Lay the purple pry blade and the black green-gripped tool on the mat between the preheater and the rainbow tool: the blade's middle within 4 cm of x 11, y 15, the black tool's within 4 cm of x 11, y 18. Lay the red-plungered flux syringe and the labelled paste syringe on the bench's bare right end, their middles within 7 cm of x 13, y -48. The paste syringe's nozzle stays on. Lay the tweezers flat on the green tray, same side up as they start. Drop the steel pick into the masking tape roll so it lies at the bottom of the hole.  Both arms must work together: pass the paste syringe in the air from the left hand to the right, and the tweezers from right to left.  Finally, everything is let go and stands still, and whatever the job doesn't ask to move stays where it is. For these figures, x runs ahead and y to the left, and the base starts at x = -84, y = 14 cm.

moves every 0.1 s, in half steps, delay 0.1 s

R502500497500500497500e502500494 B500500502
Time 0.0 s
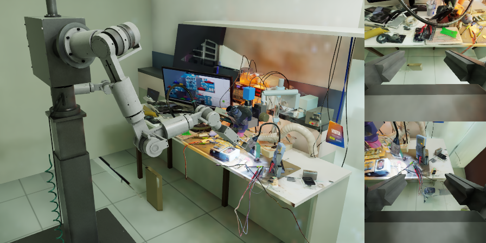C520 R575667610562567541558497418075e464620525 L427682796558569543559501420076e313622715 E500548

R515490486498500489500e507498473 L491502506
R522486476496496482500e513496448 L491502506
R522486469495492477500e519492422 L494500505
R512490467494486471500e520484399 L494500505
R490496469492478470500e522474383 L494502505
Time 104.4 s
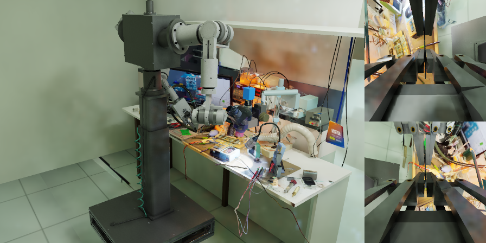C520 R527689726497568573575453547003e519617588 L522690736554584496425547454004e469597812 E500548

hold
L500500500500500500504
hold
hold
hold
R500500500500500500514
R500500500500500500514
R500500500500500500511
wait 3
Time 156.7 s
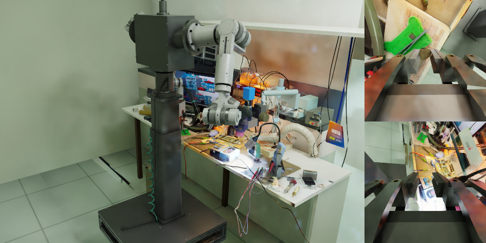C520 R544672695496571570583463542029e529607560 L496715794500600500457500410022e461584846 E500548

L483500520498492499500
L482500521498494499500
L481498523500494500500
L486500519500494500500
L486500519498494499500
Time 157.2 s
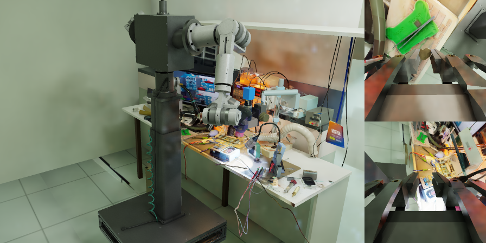C520 R544672695496571570583463542029e529607560 L492715799501600500463500407022e454583850 E500548

L482498521500492497500
L481500523501492498500
L482500521500494500500
L484500518
L484500518498494499500
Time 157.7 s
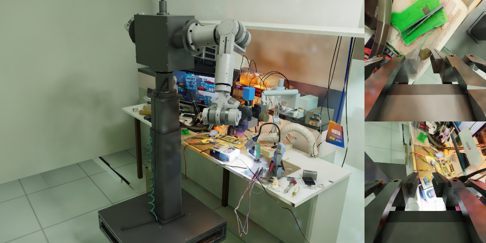C520 R544672695496571570583463542029e529607560 L487715804502600499468500405022e448581853 E500548

L483500520498492499500
L481500523500494500500
L482498524500494500500
L486500519500494497500
L484500518500494497500
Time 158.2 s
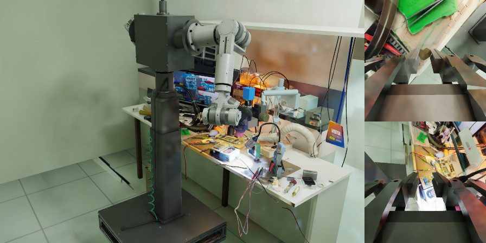C520 R544672695496571570583463542029e529607560 L483714810503600499474499403022e442579856 E500548

L480500520500494500500
L481500523500492500500
L482498521498492499500
L484500518
L486500519500494500500
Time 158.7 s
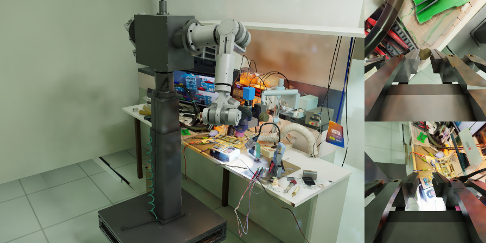C520 R544672695496571570583463542029e529607560 L478714815504600498480499402022e435577859 E500548

L485498521500492497500
L482500524500494497500
L481500523500494500500
L486500519
L487500521498496499500
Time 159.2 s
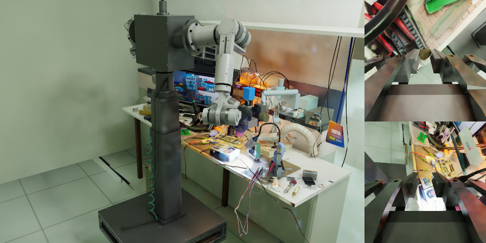C520 R544672695496571570583463542029e529607560 L474714820506600498486498401022e429574861 E500548

L488500523498494496500e466488505
L484500525498494496500e466488505
L482500524498496496500
L487498521500496497500
L489498522498496499500
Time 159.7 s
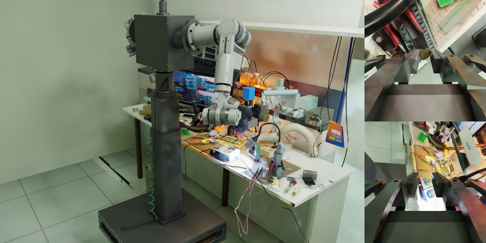C520 R544672695496571570583463542029e529607560 L471714826509600496490497401022e423571862 E500548

L489500525498496496500
L488500526498496496500
L487500525498496496500
L491498523
L488498523498498496500
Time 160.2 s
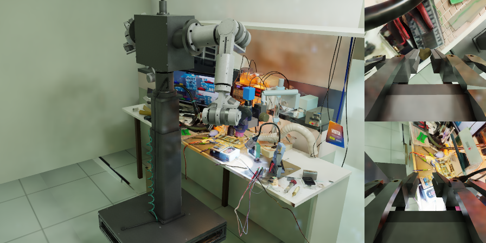C520 R544672695497571570583463542029e529607560 L468714832513599495494495400022e418567863 E500548

L488500526498496496500
L485500527498496496500
L489500525498496496500
L489500522497496498500
L491498523498496496500
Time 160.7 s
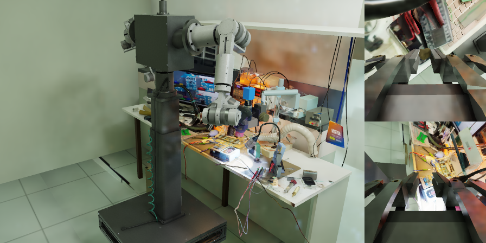C520 R544672695497571570583463542029e529607560 L466714838517598493497493400022e413564864 E500548

L490498527498496496500
L487500525498496496500
L488500526498496496500
L487500521
L489500522500496497500
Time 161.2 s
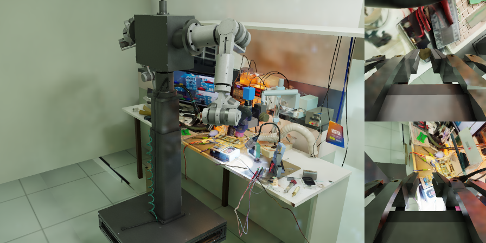C520 R544672695497571570583463542029e529607560 L463713845520598491500491400023e410561865 E500548

L489498525498496496500
L487500525498496496500
L488500526498496496500
L487500521498498496500
L491498523498498496500
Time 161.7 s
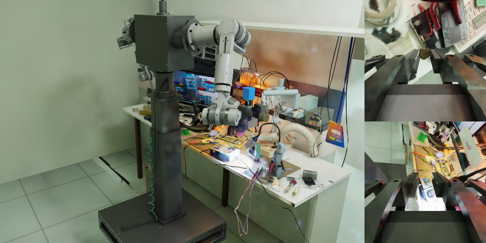C520 R544672695497571570583463542029e529607560 L461713851524596490503489401023e407560865 E500548

L491498526498496496500
L493498527498496496500
L490500525498496496500
L492500521
L497500520498498496500
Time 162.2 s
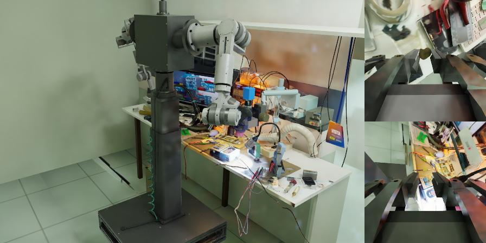C520 R544672695497571570583463542029e529607560 L459713858528595489506487401023e405559865 E500548

L504498525496498495500
L503498527498498496500
L504498528499498494500
L504498518
L507500515500500497500
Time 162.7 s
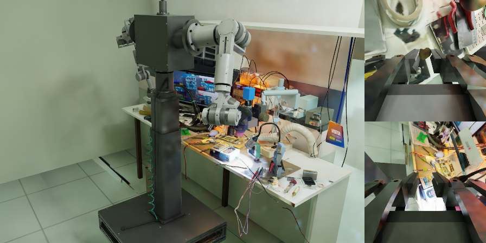C520 R544672695497571570583463542029e529607560 L460712865533594488507485401023e406559865 E500548

L512498521498500496500
L514498525498500496500
L514498525499500494500
L513498519
L511498518498500496500
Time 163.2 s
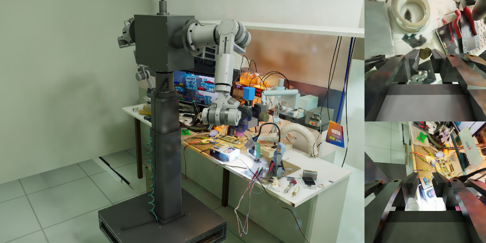C520 R544672695497571570583463542029e529607560 L462712871536592487507484402023e409560865 E500548

L515498523498502493500
L515498523
L513498522498500496500
L513498519
L517500515498500496500
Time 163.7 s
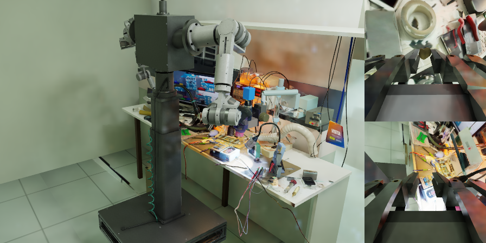C520 R544672695497571570583463542029e529607560 L466711877540591486505482402023e412563865 E500548

L521500518498500493500
L523500517498500493500
L521502515499500494500
L524504508499500494500
L527504500498500493500
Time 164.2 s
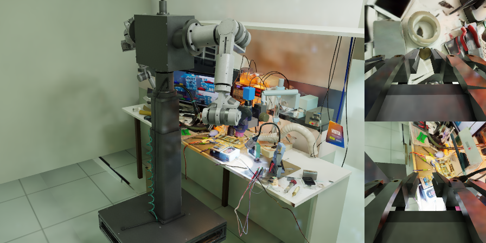C520 R544672695497571570583463542029e529607560 L471712881545588484504480402023e415567863 E500548

L529504501496500495500
L527506500498500496500e522518494
L518504499
L518504499498500496500
L524504498499500494500
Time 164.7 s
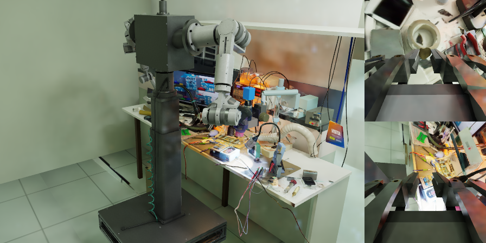C520 R544672695497571570583463542029e529607560 L478713881548586482503478403023e419572861 E500548

L525506496499500494500
L522506497
L520504497500500497500
L517504497498500496500
L508502499
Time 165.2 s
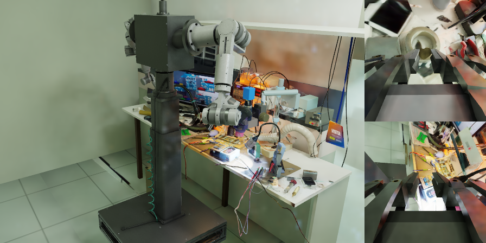C520 R544672695497571570583463542029e529607560 L484714881552584481503477403023e421577859 E500548

L508502499
L511502498
L514502498500500497500
L511502498
L510504497
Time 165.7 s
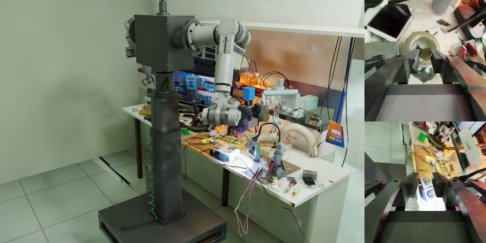C520 R544672695497571570583463542029e529607560 L487715880553583481502476403023e423579857 E500548

L508502499500500497500
L508502499
L507502498
L508500499
L507500500500500497500
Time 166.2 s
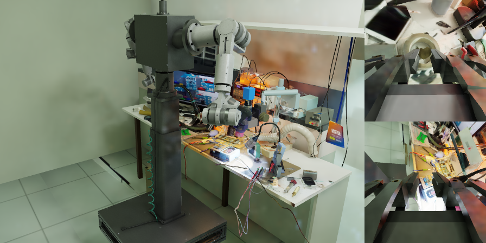C520 R544672695497571570583463542029e529607560 L489715880554582481502476403023e424582856 E500548

L506502499
L504502498
L504502501
L504502501
L507500498498500499500
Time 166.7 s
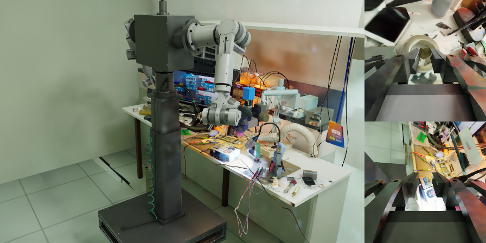C520 R544672695497571570583463542029e529607560 L490716880555581480502476403023e425583855 E500548

L506500499
L506502499
L506502499
L507502498500500497500
hold
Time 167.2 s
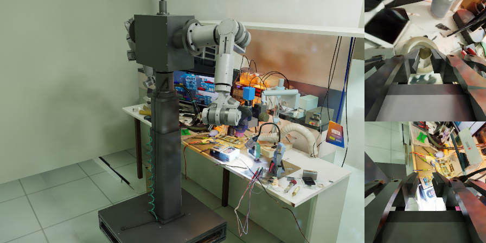C520 R544672695497571570583463542029e529607560 L492716880556581480501475403023e426585853 E500548

hold
hold
hold
L498500499500500500514
L499498502500500500509
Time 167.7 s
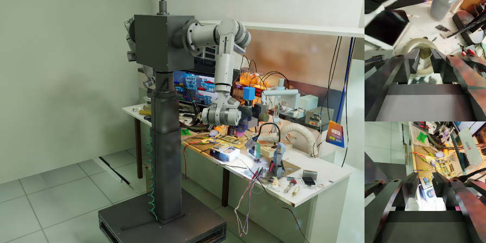C520 R544672695497571570583463542029e529607560 L492716879556580480501475403024e427587852 E500548

L499498502500500500506
hold
hold
hold
hold
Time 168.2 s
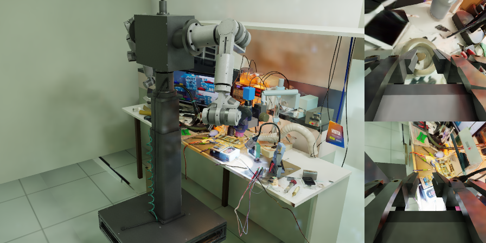C520 R544672695497571570583463542029e529607560 L492716879556580480501475403032e426586853 E500548

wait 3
L492492501
L482484504
L466472510503502500500
L451462509504506501500
L456472505504508501500
L471484506506510499500
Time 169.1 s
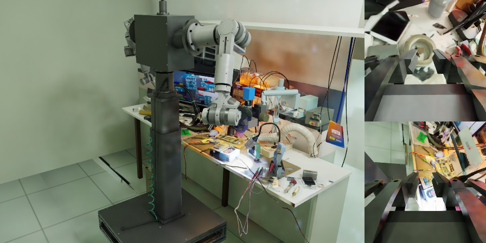C520 R544672695497571570583463542029e529607560 L483709881556581480497478403032e420576859 E500548

L475488504506510499500
L474486501504510501500
L474486501504508501500
L479490502506508499500
L476492502506508499500
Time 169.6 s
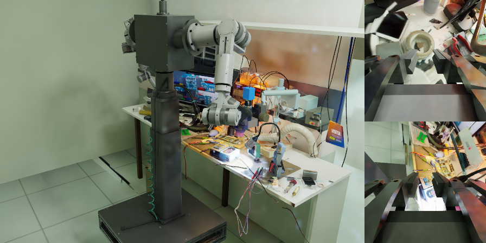C520 R544672695497571570583463542029e529607560 L478707881554581478489481402032e416571861 E500548

L474490501504508501500
L474488501504510501500
L474486501506512499500
L473488500506510499500
L477490501506508499500
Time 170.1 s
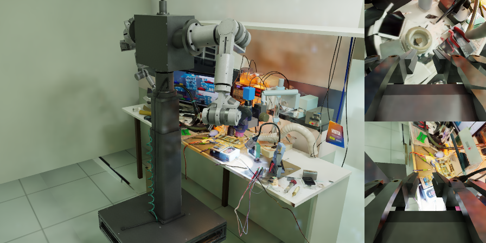C520 R544672695497571570583463542029e529607560 L471704881552582478480486403032e412566863 E500548

L462476484506510499495
L444460469507512500495
L439452451504506501495
L443448439500500500495
L456448431498498499495
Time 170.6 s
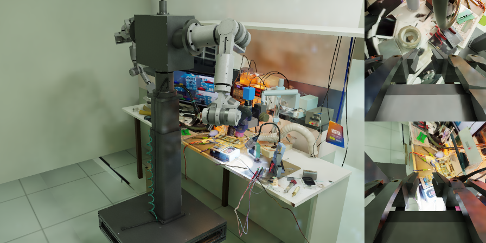C520 R544672695497571570583463542029e529607560 L460695872551583477471492405026e402552865 E500548

L469448428500498497495
L485450419501496496500
L494452416501494496500
L495452415498494496500
L492454415498494496500
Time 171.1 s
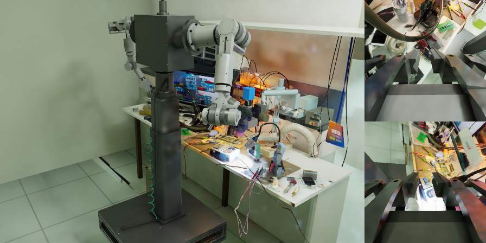C520 R544672695497571570583463542029e529607560 L455681852556580479473494404022e393536865 E500548

L496466438
L495476459498496499500
L499488482
L498498496
hold
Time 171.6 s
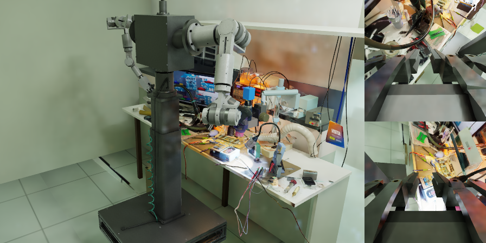C520 R544672695497571570583463542029e529607560 L454674839558579480475495403022e391530865 E500548

hold
L505504494498502499500e498508499
L515514476497504498500e494524498
L530528452492506497500e490546493
L543538430491510496500e485568487
L557548415492514494500e483588480
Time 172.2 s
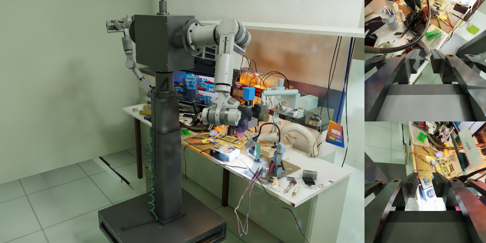C520 R544672695497571570583463542029e529607560 L459678833558577475471491405022e389538863 E500548

L570554407492512494500e486606472
L584558403493512492500e488618462
L592560404496512492500e495628449
L602560408500510493500e502634437
L611560413505504494500e509638423
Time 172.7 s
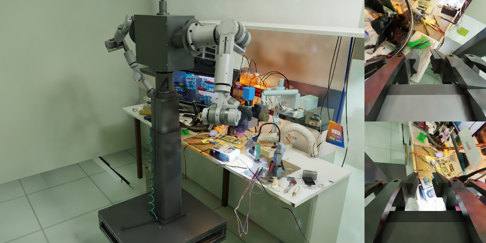C520 R544672695497571570583463542029e529607560 L480693808559573464460488409022e387567853 E500548

L617556422508500493500e519634410
L618552430505492496500e532626402
L617546442508490499500e539618392
L608542450509486504500e544604386
L597536459508482506500e547588385
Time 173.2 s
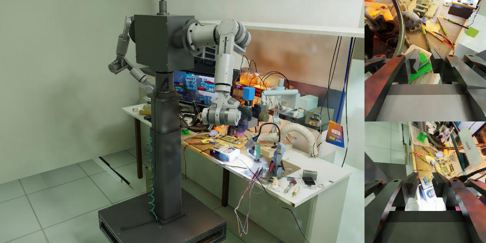C520 R544672695497571570583463542029e529607560 L510708791562574473464496407022e393600828 E500548

L583530464506480505500e548574387
L569526464505478506500e549560389
L555522468506480509500e546544400
L544516467503484510500e543534410
L529512474501486508500e535522429
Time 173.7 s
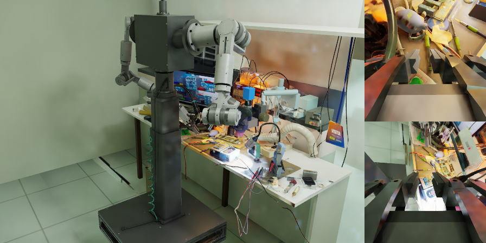C520 R545672695497571570583463542029e529607560 L529716783560579489482500402022e405617800 E500548

L520508480501488506500e525514449
L511502488500494503500e514506471
L504500495e505502489
hold
hold
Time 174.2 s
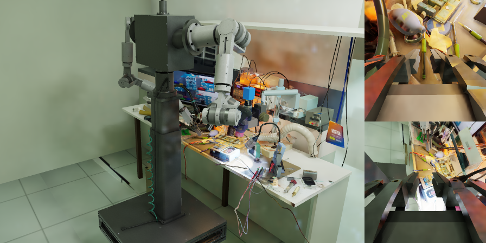C520 R545672695497571570583463542029e529607560 L532717779557582494489500401022e410620790 E500548

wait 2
L502502501
L500504503
L500504503
L503506502
L502504501502498501500
L502504501
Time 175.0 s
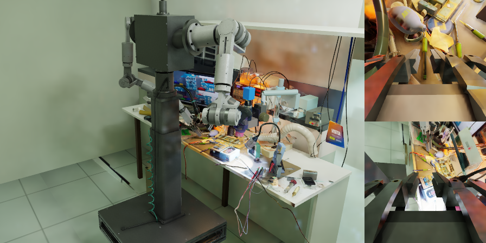C520 R545672695497571570583463542029e529607560 L533718780557582494490500401022e411620790 E500548

L502506501e504500508
L502506501e503498512
L502506501
L502506501
L502504501
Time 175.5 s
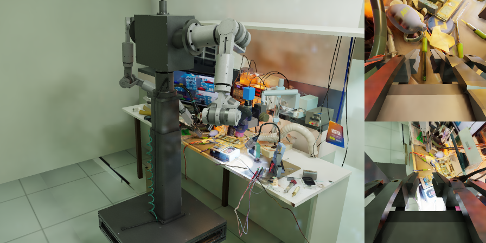C520 R545672695497571570583463542029e529607560 L533720780557582495490500400022e412620790 E500548

L502504501
L502506501
L503506500
L503506500
L503506500
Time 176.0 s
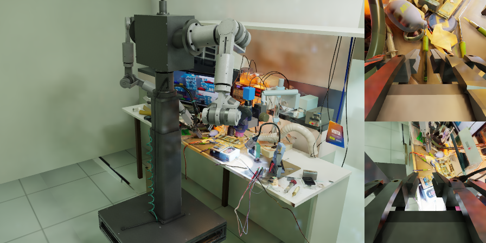C520 R545672695497571570583463542029e529607560 L533721780557582495490500400022e413620790 E500548

L503504500
L502504501
L502506501
L503506500
L503506500e506500512
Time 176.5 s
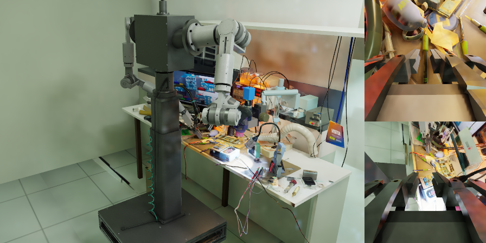C520 R545672695497571570583463542029e529607560 L534723780557582495490500401022e414620790 E500548

L502506501e505498514
L502504501
L502504501
L500506500
L500504500
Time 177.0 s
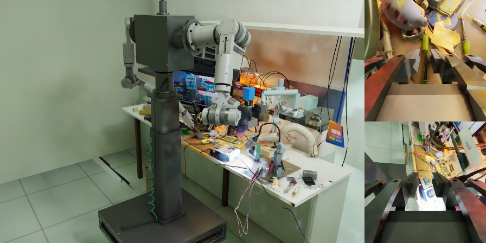C520 R545672695497571570583463542029e529607560 L534724780557582495490500400022e415620791 E500548

hold
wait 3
L500500500500500500494
L500500500500500500494
L500500500500500500489
L500500500500500500491
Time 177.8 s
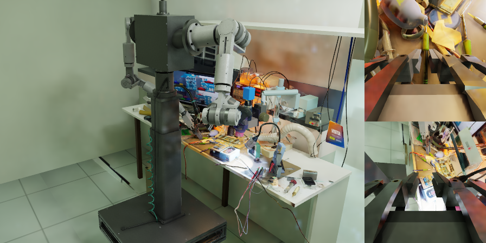C520 R545672695497571570583463542029e529607560 L534725780557582495490500400015e415621791 E500548

L500500500500500500492
L500500500500500500495
L500500500500500500495
L500500500500500500495
L500500500500500500504
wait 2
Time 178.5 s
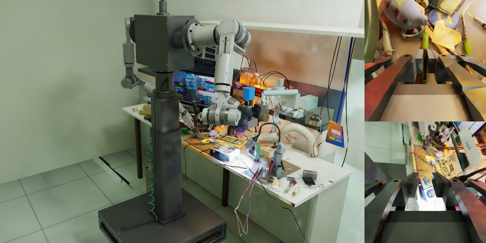C520 R545672695497571570583463542029e529607560 L534725780557582495490500400008e415620791 E500548

hold
L500496500
L500492497
L495488494
L490486490
L485486487
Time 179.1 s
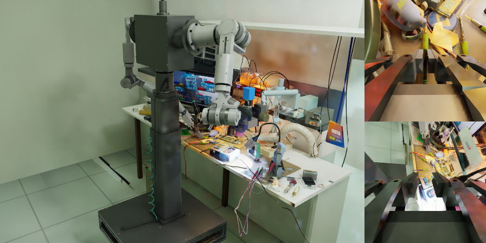C520 R545672695497571570583463542029e529607560 L534723779557582495491500400008e414620790 E500548

L483486483
L484484478500498500500
L484480474500496500500
L486478468500492500500
L487478463500488500500e482498460
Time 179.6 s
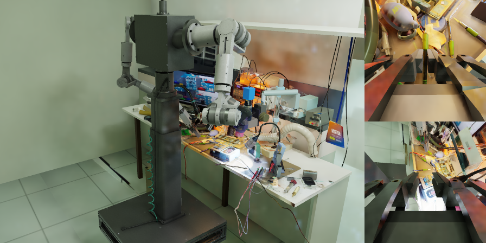C520 R545672695497571570583463542029e529607560 L529717773557582497493501400008e408620784 E500548

L493484465500488500500e489498467
L496490472500490500500
L497490473500490500500
L497490473500490500500
L500494480500494500500e502500497
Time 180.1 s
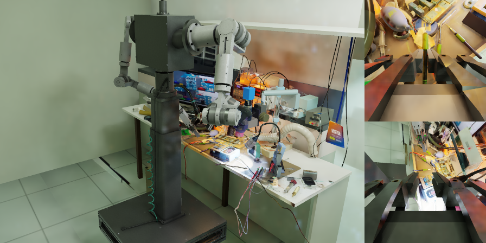C520 R545672695497571570583463542029e529607560 L528714766557582502503500400008e406619774 E500548

L500498480500494500500e508502506
L502496477500492500500
L503496472500490500500
L503498472500490500500
L501498481500492500500e514504515
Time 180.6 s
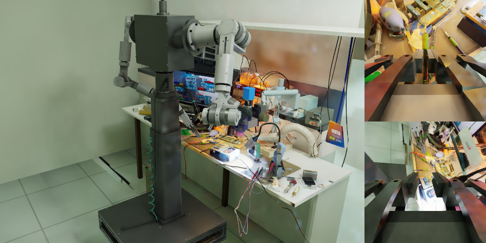C520 R545672695497571570583463542029e529607560 L529713759557582507512500401008e407619768 E500548

L504500481500492500500e518506526
L507502478503494500500
L505502476500494500500
L504502478500494500500e521504505
L505502479500492500500e525506516
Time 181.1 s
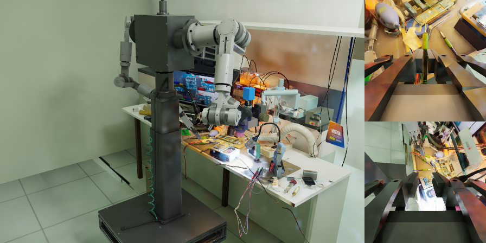C520 R544672695497571570583463542029e529607560 L529713752556582511521499402008e411619767 E500548

L504500488
L504502491
L504506488500498500500e520504517
L504506488e525506523
L505504489500498500500
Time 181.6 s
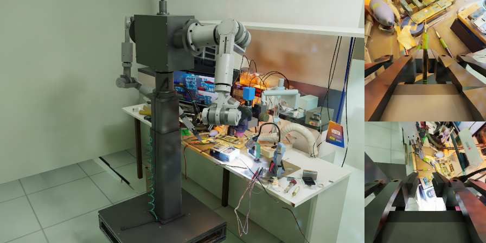C520 R544672695497571570583463542029e529607560 L530714749556582513523499403008e416620770 E500548

L503506492
L503504492e521502515
L503504492501498498500e523504522
L503504492
L502502494
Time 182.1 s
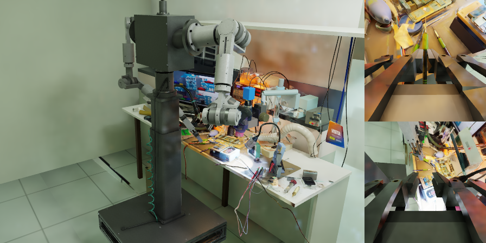C520 R544672695497571570583463542029e529607560 L531716747556582514526499403008e420621773 E500548

L502502497
L502502497500498500500e521502518
L502502494e526502522
L504502495
L502502497
